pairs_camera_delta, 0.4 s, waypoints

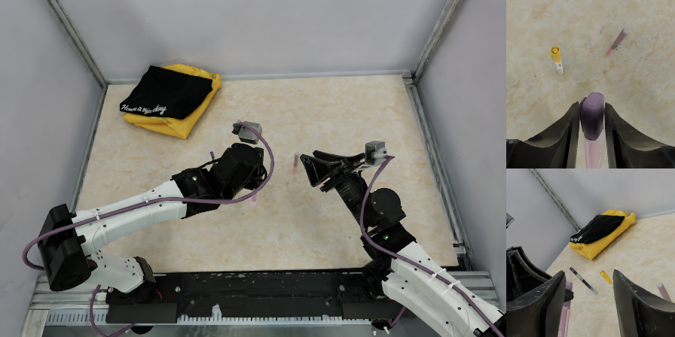R 140 -29 795, -49 -83 26, 70 -20 69, 45. L 10 -3 866, 40 -42 81, 92 21 -34, 21. Camera 962, -4 -49 -87

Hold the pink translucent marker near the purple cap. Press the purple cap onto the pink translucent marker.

R: position x=+55 y=-2 z=-27 rotation rx=-3.3 ry=+0.8 rz=-5.3 grip=-1 | L: position x=+99 y=-40 z=+33 rotation rx=+21.8 ry=+8.5 rz=-0.2 grip=-21
